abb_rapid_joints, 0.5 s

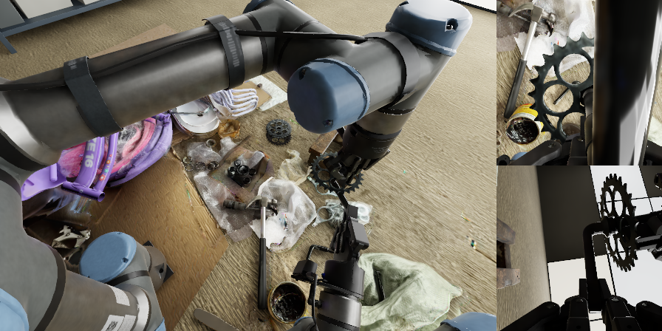R joints -23 -119 -146 94 52 -92, 445 -28 295, 88 46 14, -7 -15 99, 13. L joints -105 -93 -85 -90 87 -80, 466 24 355, 2 -6 -100, 90 -44 4, 10. Camera 135 -7 779, 40 39 -83, 71 -71 1
T_ROB_R: MoveAbsJ [-23.2,-118.8,-145.6,94.4,51.5,-91.7], vmax, fine, tool0;
T_ROB_R: g_MoveTo 12.5;
T_ROB_L: MoveAbsJ [-105.3,-92.8,-85.1,-90.0,87.4,-80.1], vmax, fine, tool0;
T_ROB_L: g_MoveTo 9.9;

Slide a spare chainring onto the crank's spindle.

T_ROB_R: g_MoveTo 0.1;
T_ROB_L: MoveAbsJ [-105.3,-92.8,-85.6,-89.6,87.4,-80.1], vmax, fine, tool0;
T_ROB_L: g_MoveTo 23.7;
